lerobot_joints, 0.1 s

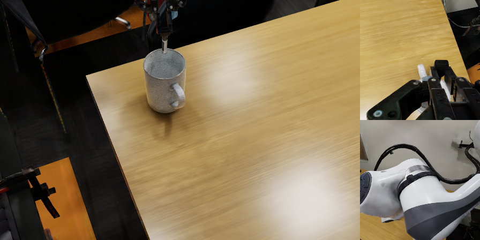R joints 1 24 29 -97 -35 88 -35, 534 124 244, -18 -57 -80, -95 30 1, 17. Camera 288 -441 798, 26 53 -81, 90 -44 0
{"j1.pos": 0.5, "j2.pos": 24.5, "j3.pos": 29.1, "j4.pos": -96.8, "j5.pos": -35.1, "j6.pos": 87.7, "j7.pos": -34.9, "grip.pos": 19}

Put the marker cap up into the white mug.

{"j1.pos": 0.6, "j2.pos": 25.1, "j3.pos": 29.2, "j4.pos": -97.1, "j5.pos": -35.4, "j6.pos": 88.4, "j7.pos": -34.5, "grip.pos": 0}
